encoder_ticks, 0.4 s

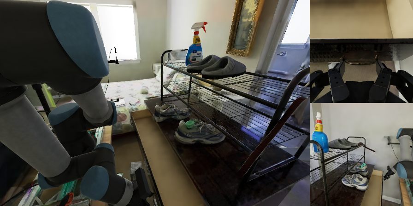R joints -264 -46 150 -196 -55 -87, 306 -276 -105, 57 4 -82, 7 -100 0, 58. Camera 265 -545 474, 22 87 -44, 97 -25 -3
-955,1530,3751,-177,1424,1054,58

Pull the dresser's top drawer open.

-970,1527,3759,-171,1424,1035,19
